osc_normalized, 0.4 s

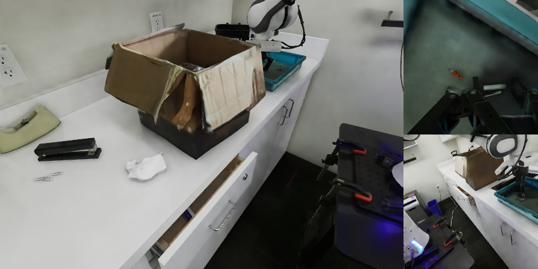R 598 -296 21, -1 1 -100, 95 30 0, 44. Camera 398 623 439, 35 -68 -64, -89 -45 -1

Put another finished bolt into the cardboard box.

[0.002, -0.001, -0.039, 0.000, 0.000, 0.000, 0.01]
